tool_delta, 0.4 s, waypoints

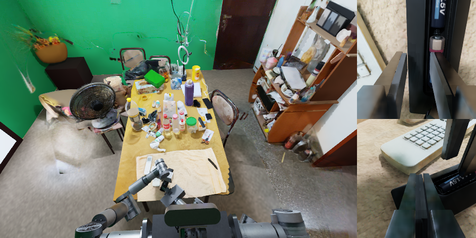R -133 1232 416, -63 42 65, 72 0 69, 0. L -134 1230 469, 0 100 1, 94 1 -33, 16. Camera 1266, -2 75 66, 100 2 0

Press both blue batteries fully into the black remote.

R500500500500500500500 L500501505499499500501
